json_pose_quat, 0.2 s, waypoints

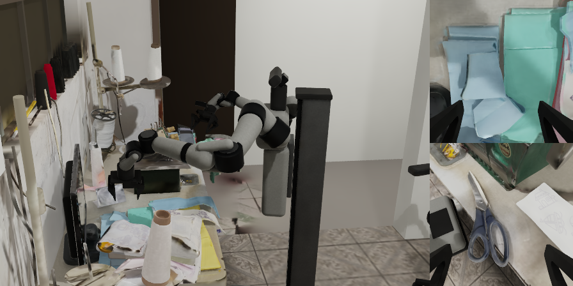R 405 -429 125, 33 69 -65, 90 -43 0, 89. L 533 292 110, 11 -20 -97, -94 -33 -4, 73. Base. Camera 21 1675 834, 14 -93 -34, -99 -15 0
{"right": {"position": [0.405, -0.429, 0.125], "rotation": [0.224, -0.768, -0.482, -0.355], "gripper": 0.089}, "left": {"position": [0.533, 0.292, 0.110], "rotation": [0.048, 0.810, -0.576, 0.103], "gripper": 0.073}, "base": [0.000, 0.000, 0.000]}

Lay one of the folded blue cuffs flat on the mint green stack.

{"left": {"position": [0.550, 0.297, 0.082], "rotation": [0.038, 0.815, -0.569, 0.100], "gripper": 0.074}}
